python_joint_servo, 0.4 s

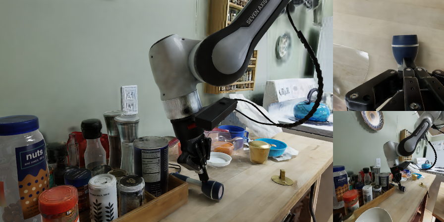R joints 19 25 26 -117 -14 122 44, 369 351 55, -21 -23 -95, -18 97 -19, 0. Camera 51 755 324, 74 -65 -20, -66 -75 1
arm.servo_j([0.337, 0.442, 0.447, -2.043, -0.250, 2.134, 0.766])
arm.gripper.move(0.000)

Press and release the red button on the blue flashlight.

arm.servo_j([0.338, 0.450, 0.444, -2.046, -0.251, 2.144, 0.767])
